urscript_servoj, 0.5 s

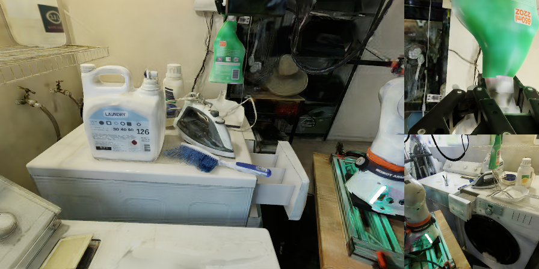R joints 14 -14 9 -114 -57 103 94, 558 28 524, 45 -72 -53, 85 53 0, 34. Camera 330 719 485, 36 -81 -47, -90 -43 4
servoj([0.2483, -0.2500, 0.1609, -1.9857, -0.9985, 1.8022, 1.6362])
rq_move(155)

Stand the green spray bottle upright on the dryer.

servoj([0.2581, -0.2507, 0.2252, -1.9598, -1.0681, 1.7081, 1.6940])
rq_move(255)
